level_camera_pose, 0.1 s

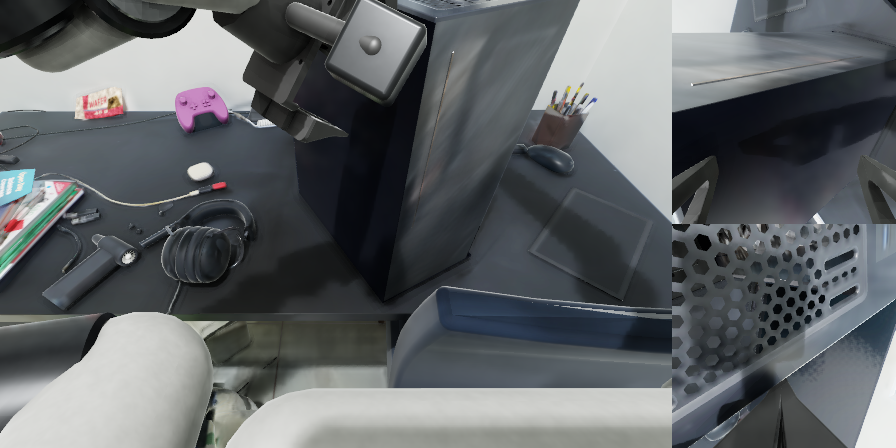R 155 82 605, -21 83 52, -18 -55 81, 0. L 23 129 306, 61 65 45, -50 75 -43, 89. Base. Camera 520, 0 72 70, 100 0 0
R539520401479583552482445581000 L506532326561565545450575457089 B500500500

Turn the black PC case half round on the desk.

R539521400478583551482445582000 L506532326561565545451576457090
